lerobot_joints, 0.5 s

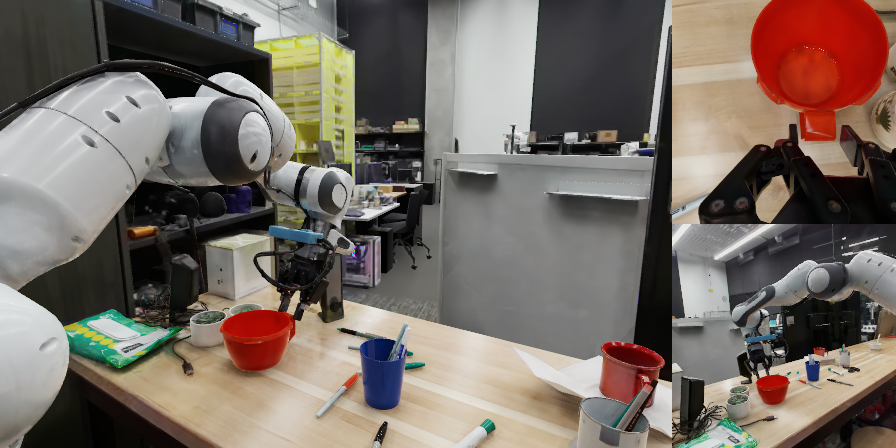R joints 11 49 0 -66 9 87 17, 606 155 74, -51 6 -86, 15 99 -2, 46. Camera -50 -390 437, 83 53 -19, 54 -84 0
{"j1.pos": 10.6, "j2.pos": 49.1, "j3.pos": -0.2, "j4.pos": -66.1, "j5.pos": 8.7, "j6.pos": 86.9, "j7.pos": 17.1, "grip.pos": 53}

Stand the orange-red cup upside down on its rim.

{"j1.pos": 9.7, "j2.pos": 48.8, "j3.pos": 0.8, "j4.pos": -66.7, "j5.pos": 8.7, "j6.pos": 88.0, "j7.pos": 16.2, "grip.pos": 3}
